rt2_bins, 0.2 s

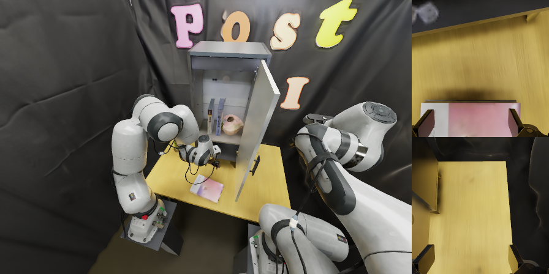R 348 -390 572, 47 0 -88, -1 -100 -1, 89. L 398 55 175, 15 -13 -98, -15 -98 10, 89. Camera -192 -57 1061, 70 19 -69, 25 -97 0

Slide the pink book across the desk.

0 128 128 128 128 128 128 0 129 126 126 130 130 129 0
